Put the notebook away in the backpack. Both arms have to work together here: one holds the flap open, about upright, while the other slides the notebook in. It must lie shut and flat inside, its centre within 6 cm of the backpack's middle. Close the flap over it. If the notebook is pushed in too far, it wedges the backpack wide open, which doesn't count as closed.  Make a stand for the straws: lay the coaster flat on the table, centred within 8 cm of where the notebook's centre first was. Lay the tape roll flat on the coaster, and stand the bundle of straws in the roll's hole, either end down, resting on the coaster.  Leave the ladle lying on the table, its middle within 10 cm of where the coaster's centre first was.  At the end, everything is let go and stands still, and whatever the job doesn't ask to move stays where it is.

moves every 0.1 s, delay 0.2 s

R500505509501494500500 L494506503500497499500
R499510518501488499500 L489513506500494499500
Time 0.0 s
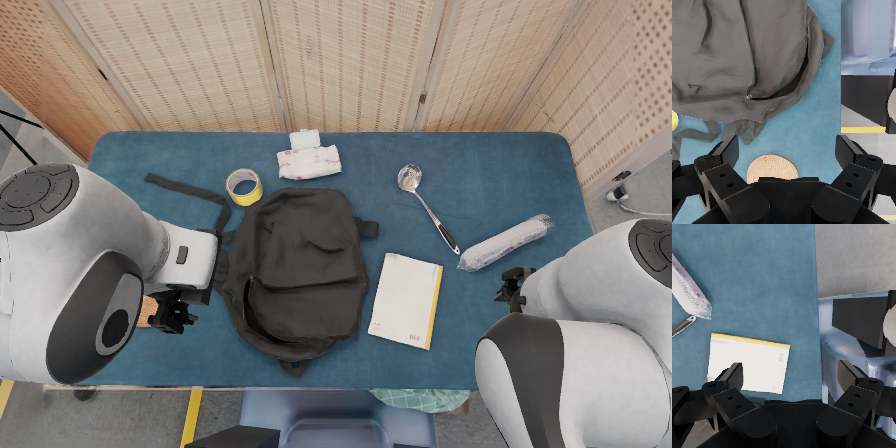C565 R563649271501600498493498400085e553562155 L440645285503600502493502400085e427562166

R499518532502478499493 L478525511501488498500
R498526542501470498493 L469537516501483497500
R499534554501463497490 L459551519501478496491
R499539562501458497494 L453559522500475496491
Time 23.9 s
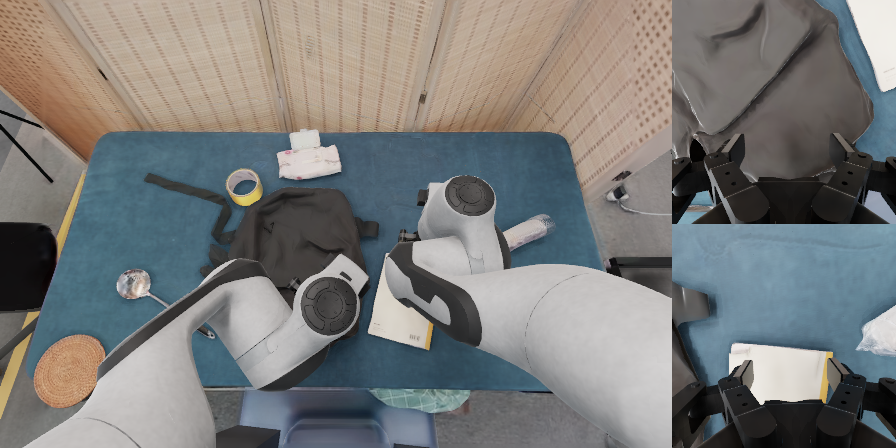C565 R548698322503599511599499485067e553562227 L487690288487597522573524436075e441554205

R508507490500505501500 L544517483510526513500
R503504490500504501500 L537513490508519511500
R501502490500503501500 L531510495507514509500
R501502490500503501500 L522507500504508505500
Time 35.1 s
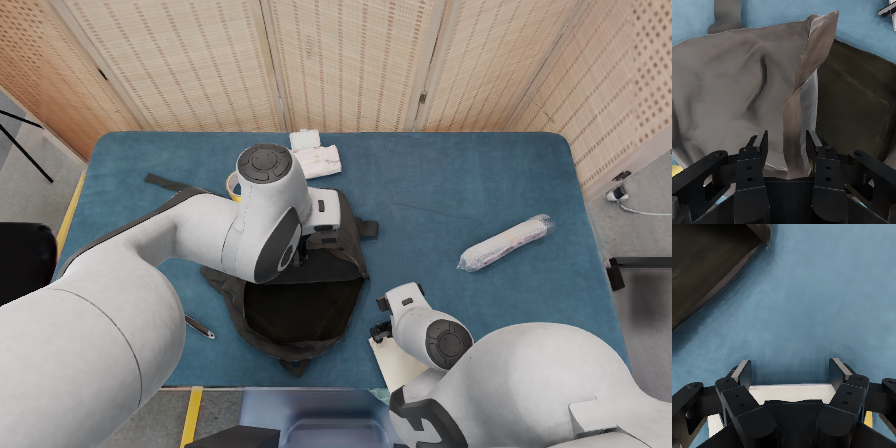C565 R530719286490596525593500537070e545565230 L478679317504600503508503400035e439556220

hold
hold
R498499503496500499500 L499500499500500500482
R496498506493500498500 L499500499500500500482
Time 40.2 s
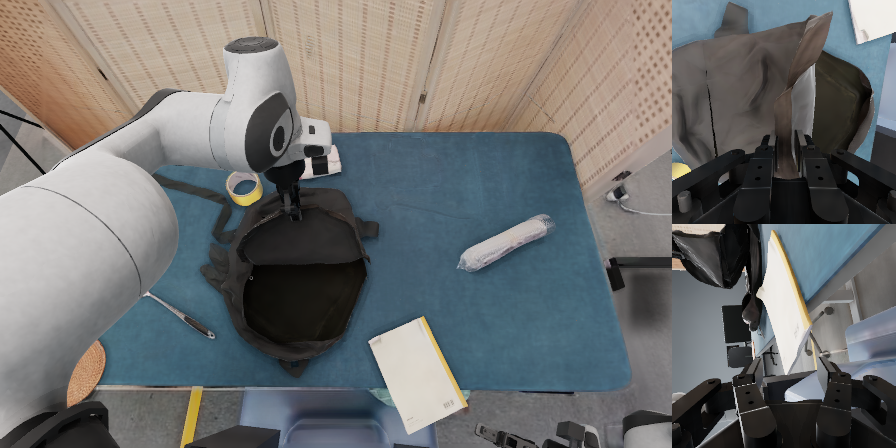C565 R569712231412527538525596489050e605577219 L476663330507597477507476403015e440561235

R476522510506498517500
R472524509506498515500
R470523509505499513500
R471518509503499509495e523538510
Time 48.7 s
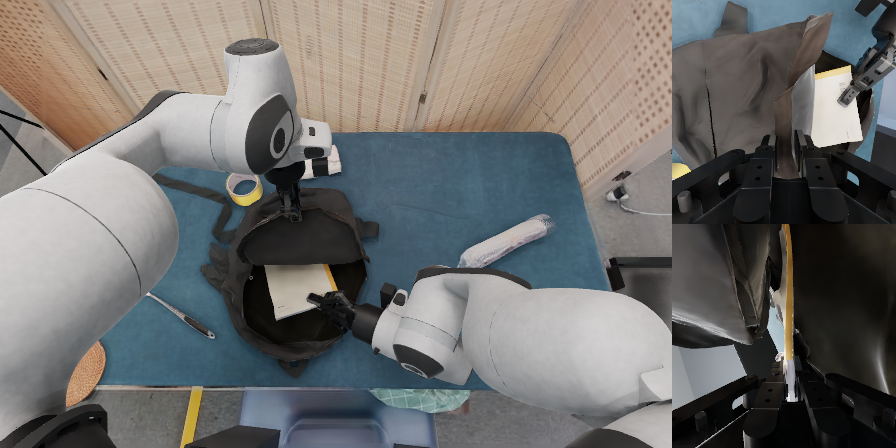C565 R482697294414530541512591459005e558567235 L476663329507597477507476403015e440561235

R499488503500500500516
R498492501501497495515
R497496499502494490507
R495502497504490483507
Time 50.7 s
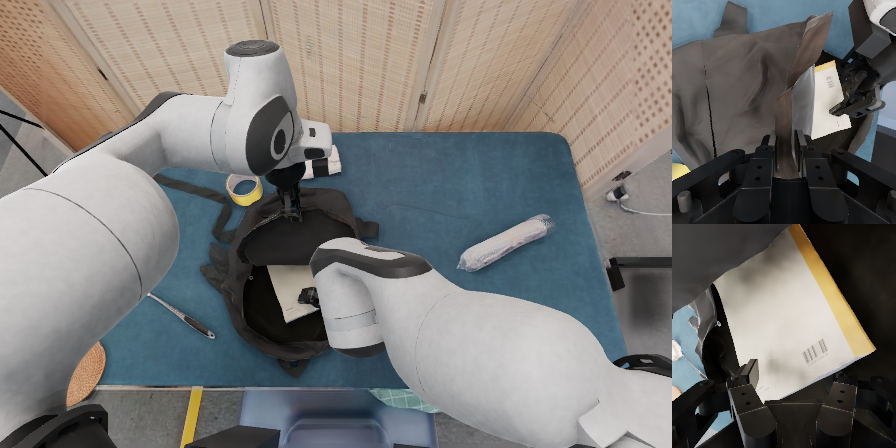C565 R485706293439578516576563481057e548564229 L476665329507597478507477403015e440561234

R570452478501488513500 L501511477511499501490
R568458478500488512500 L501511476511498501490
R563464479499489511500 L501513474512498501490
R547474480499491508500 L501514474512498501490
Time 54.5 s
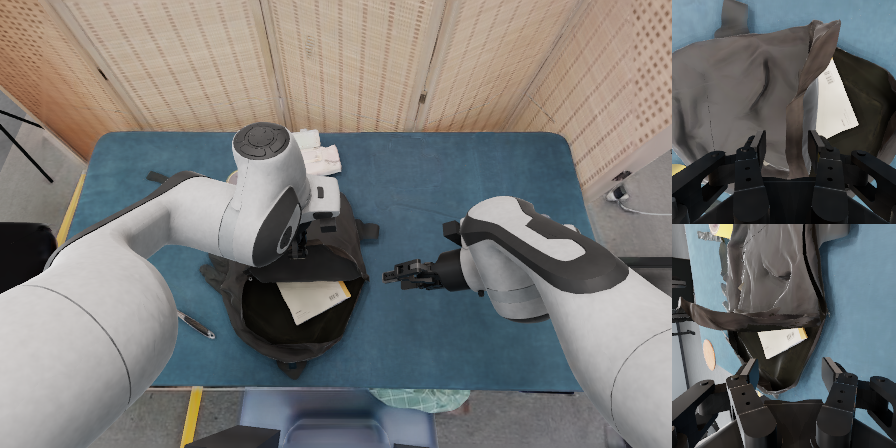C565 R529684305428569503569572498057e561559218 L479674319503600504506504400040e439556218

R551509578497504492500 L534500460528495504507
R559506567496511487500 L532502457524493502512
R565502557494518484500 L529504459521492501506
R567497536493524480508 L524507466518492500509
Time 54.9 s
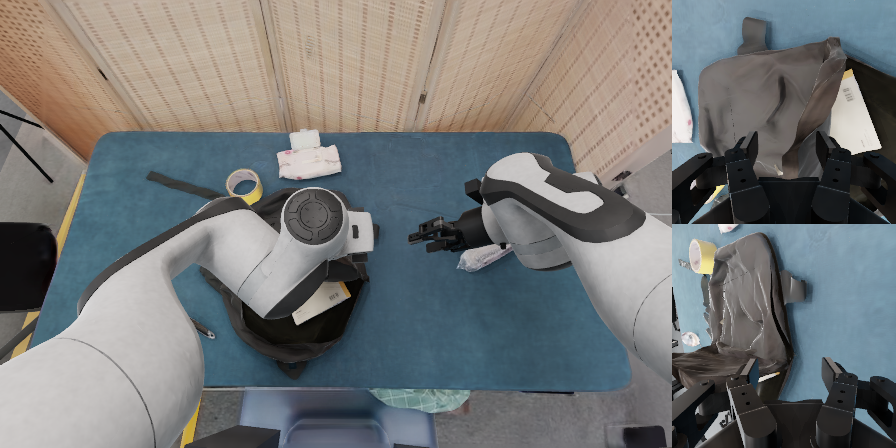C565 R543684323434575504575566495057e568564227 L489676314496596527507527404053e440555213

R566493519492529478508 L521510471516492499505
R561489502491532477509 L515516469513491499510
R557485488491533476500 L510521464510489498505
R555483477491534476506 L503529461506489498509
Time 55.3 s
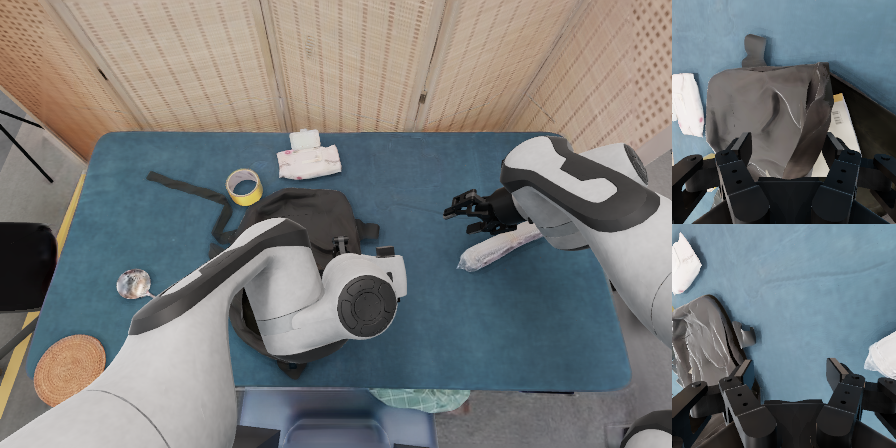C565 R566684334452587512582549471066e570565230 L499678305490590543513544411063e442555209

R553481470492535476500 L497534461504488499500
R552481468493535477507 L493537466502490500508
R551482468493534477500 L491538471501491500500
R544485471494530480506 L492537477500493500500
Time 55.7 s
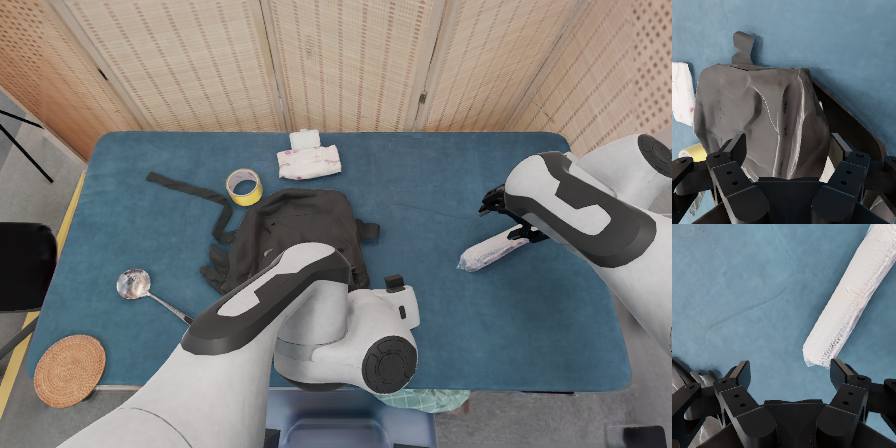C565 R585680330480597513575524439073e567562224 L502685295487587548523550416073e444555209

R538487475496527483500 L493537481500494500500
R527491481497521487500 L495536483500495500500
R519493485498516490500 L498534484499496500500
R508496490499510494500 L502530486
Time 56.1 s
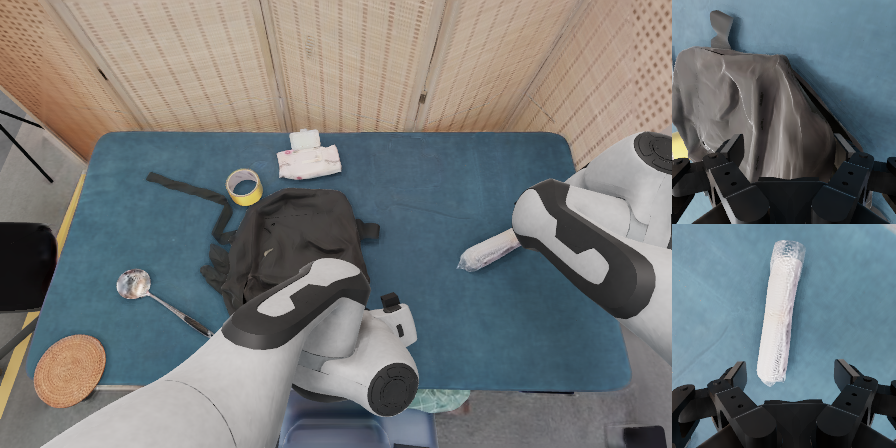C565 R600676323505600508556504418079e565559218 L500694289483586548529551419076e446556216

R501497493499506497500 L506525489
R497498495 L510519483
R496498495 L513513477
R496498495 L513498473499500499500
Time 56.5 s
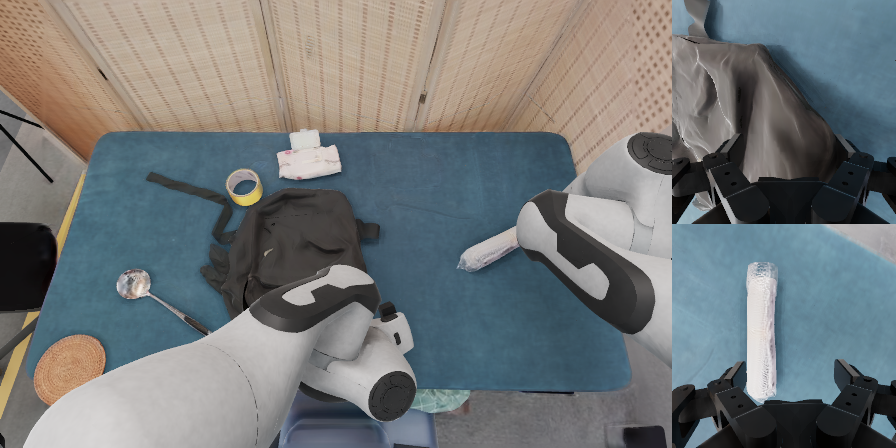C565 R605675321512599507547500412079e565558217 L500703286482587546531549419076e447558224

R496498495 L511485473497501498500
R496498496 L505472479495501497500
R497498496 L500463486494502497500
R499499498 L495462491495503497500
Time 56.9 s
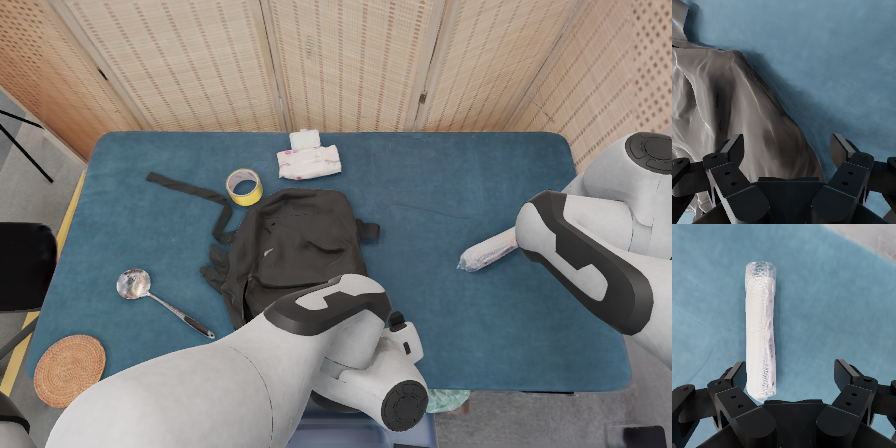C565 R604675320513599506546500411079e565558216 L505703280482589541533545417076e448558223

R500499498 L492465492496503497500
L491476491499503498500
L491486491501503498500
L492494491502503498500
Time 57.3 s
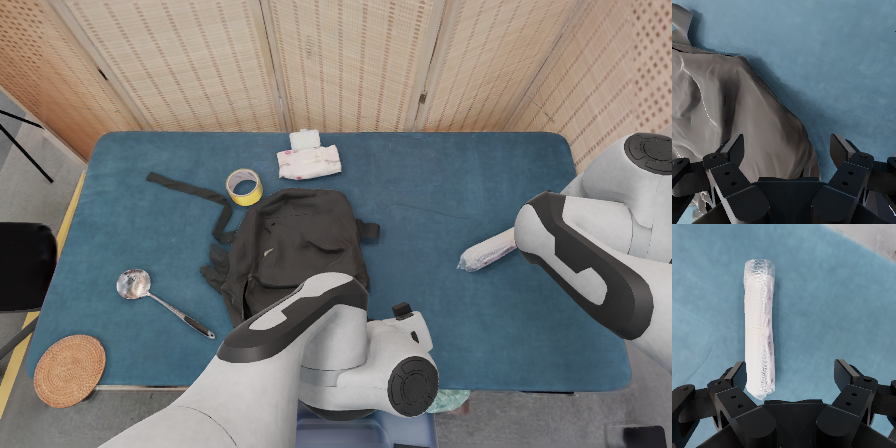C565 R604674319513599506546499411079e564558215 L506692279484593533535537414076e447556211

L493499491501502498500
L493500492
L494500493
L495499494
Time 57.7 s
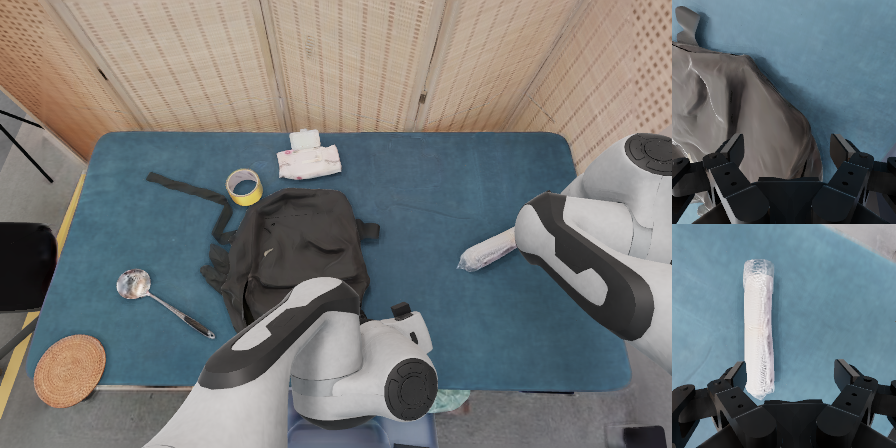C565 R604674319513599506546499411079e564558215 L506691278485593534534537414076e446555206

L496498496
L498498498
hold
hold
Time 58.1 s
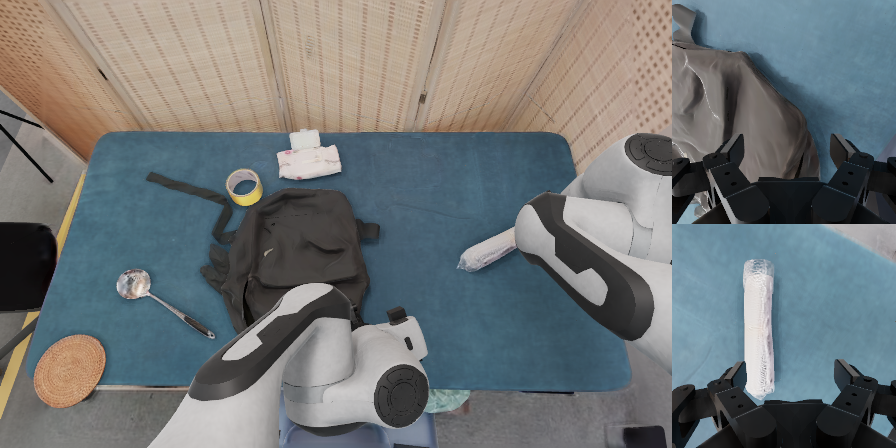C565 R604674319513599506546499411079e564558215 L504691277487593535534537414076e445555204

hold
L501502500
L501502500
L501502500
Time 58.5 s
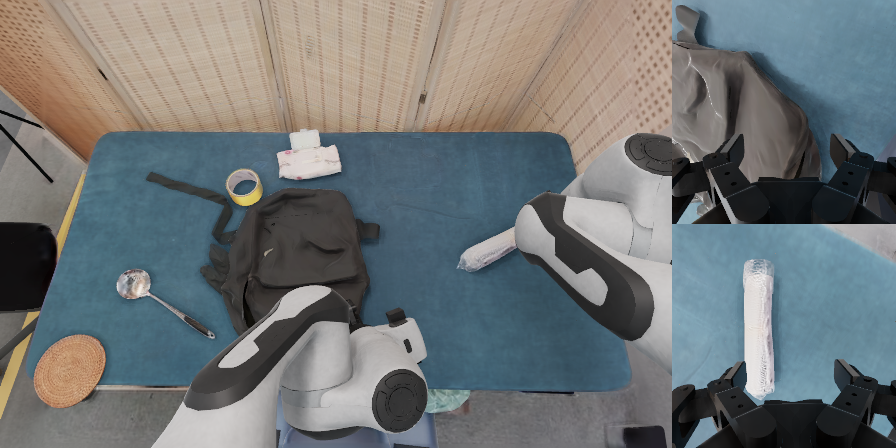C565 R604674319513599506546499411079e564558215 L504691277487593536534538414076e445555202

L501502500
L501502500
L501502500
L501502500
L494497504496500499500
L487493509493501498500
L474484517489501496500
L464476523487501495500
L456470525486501494500
L452467523486501495500
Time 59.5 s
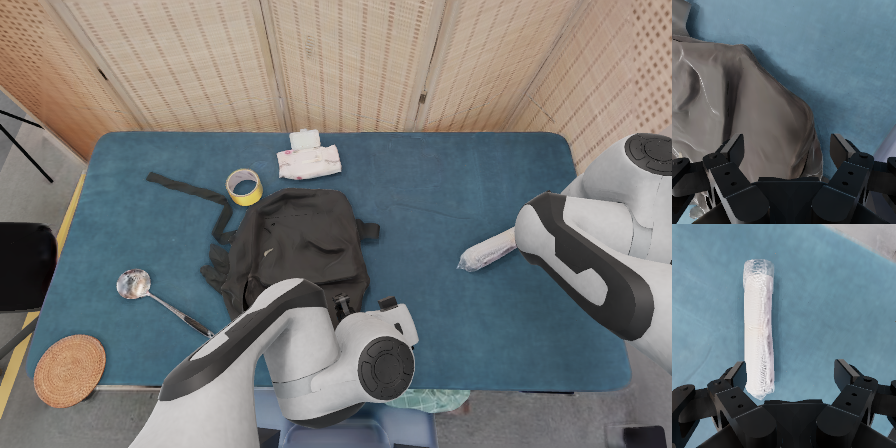C565 R604674319513599506546499411079e564558215 L500690280489596526535528411076e443554203

L442467519485496495500
L436466517484492494500
L428470513487482495500
L422474510491474496500
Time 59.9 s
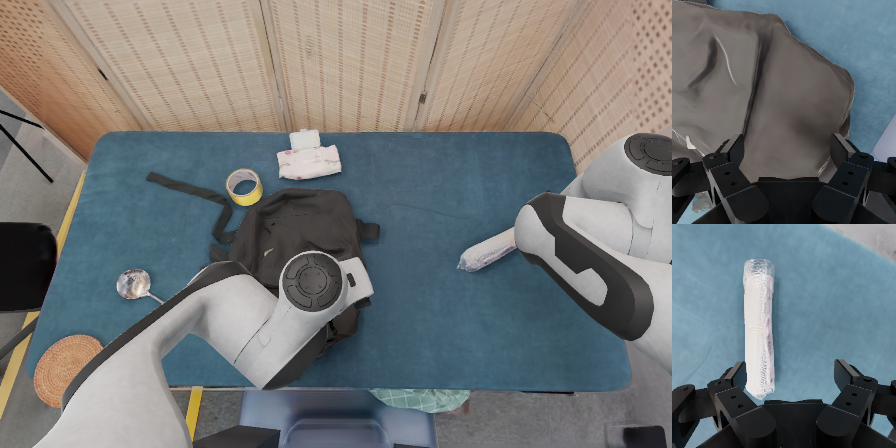C565 R604674319513599506546499411079e564558215 L484682289496599510539511409076e437554199

L417481505495467498500
L415486501497463499500
L415490496498460500500
L415492492498458500500
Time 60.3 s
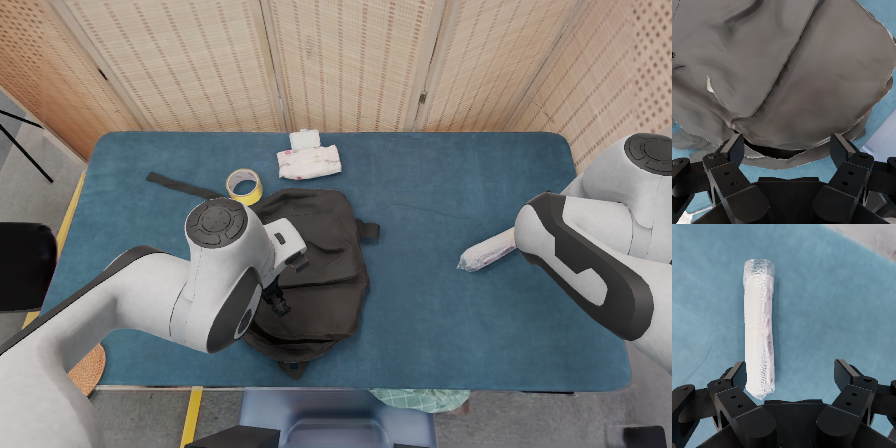C565 R604674319513599506546499411079e564558215 L460676294501600501562501421076e432554195

L415494488499458499500
L413496486499458498500
L412498482500459496500
L412500480500460495500
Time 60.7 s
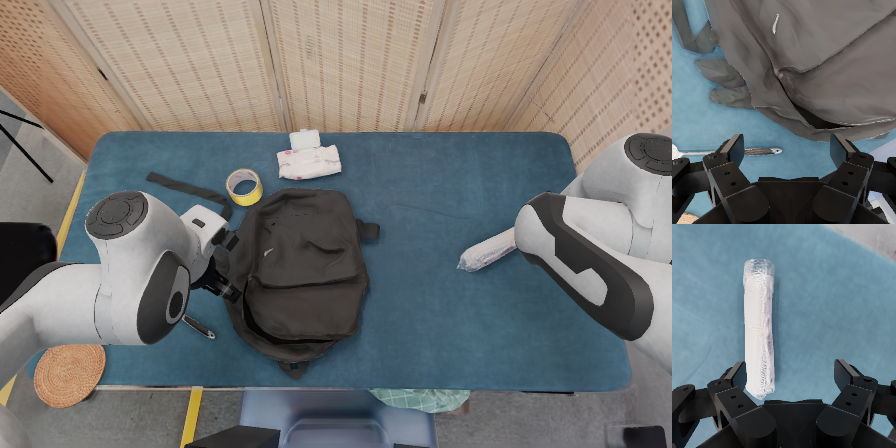C565 R604674319513599506546499411079e564558215 L431675295504600501591497458076e431554191

L414503477501461492493
L417505475502463490493
L419508474504464487492
L420511473505467486500
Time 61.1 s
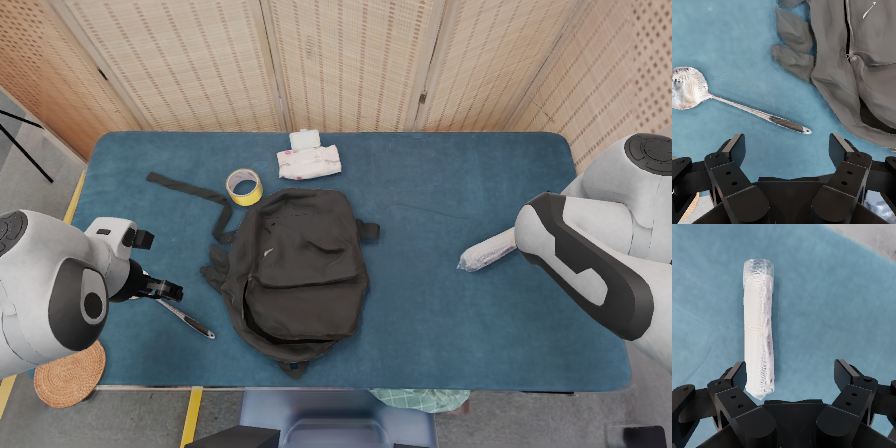C565 R604674319513599506546499411079e564558215 L403676289512599505599488496069e429555189

L420514473505469485493
L418515474505470485495
L415515477505470485493
L413516478504471485500
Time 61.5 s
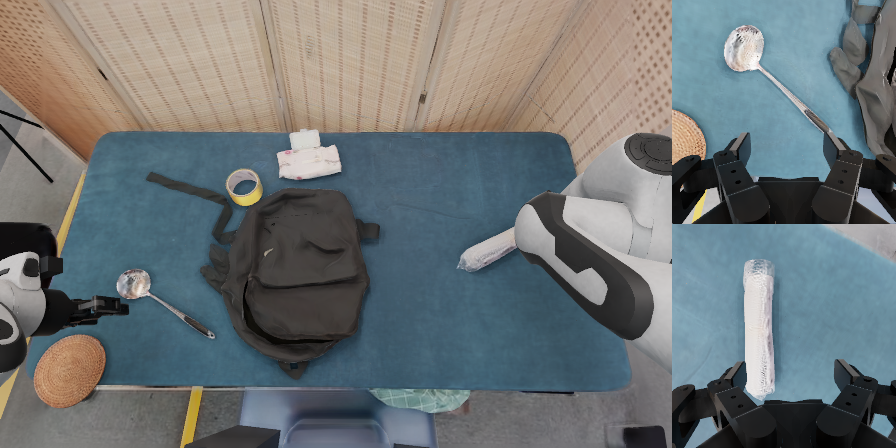C565 R604674320513599506546499411079e564558215 L380680279525595518591471529061e425555191

L413517477503472484494
L414517475503474482500
L421521472505478481494
L428525468507481480500
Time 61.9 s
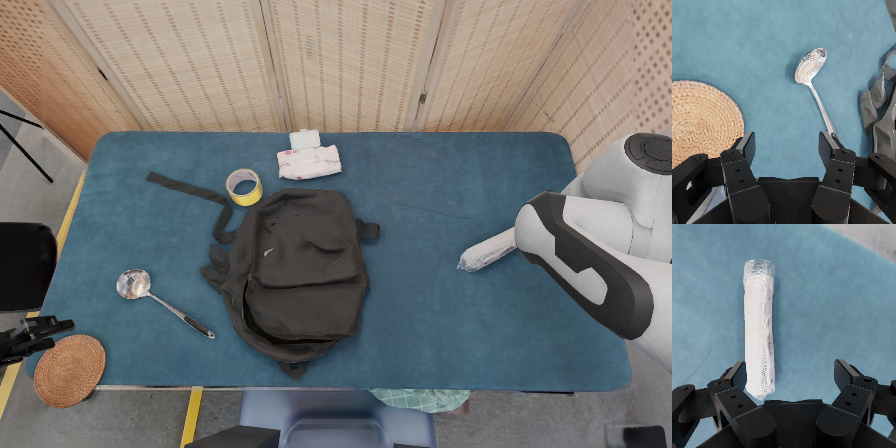C565 R604674320513599506546499411079e564558215 L358683272530589534574456550056e418555200

L441533462510487479500
L452539457513491478500
L465543455515497479500
L475544455517500480500
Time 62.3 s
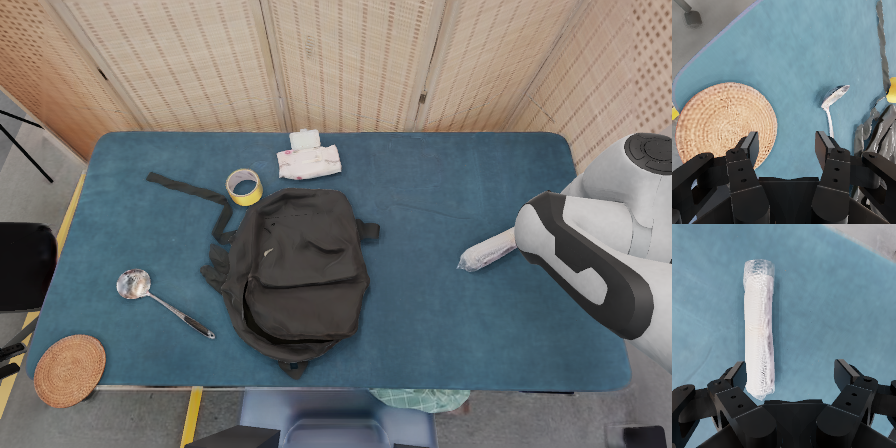C565 R604674320513599506546499411079e564558215 L338688260536578552551437559051e404561218

L483545456520502480500
L487545456522503479500
L489542459522504480500
L489538462521504482500
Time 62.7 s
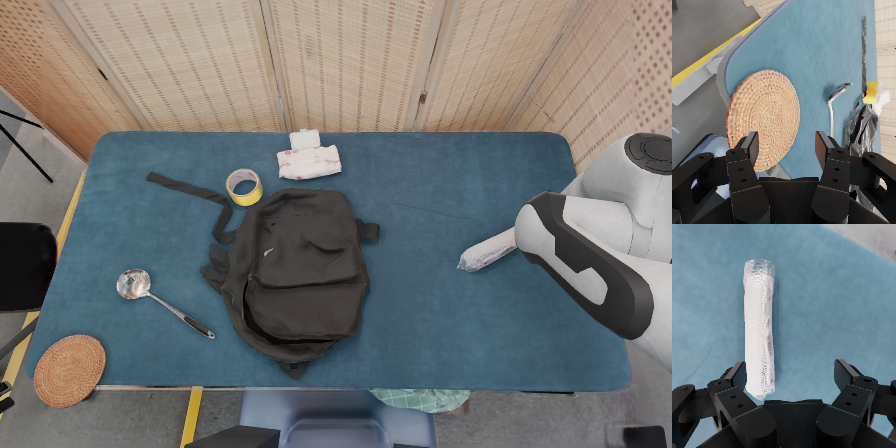C565 R604674320513599506546499411079e564558215 L331700244545560566536420548051e382576228

L491530472518504485500
L492521481515504487500
L493510493510504491500
L494502501507504494500
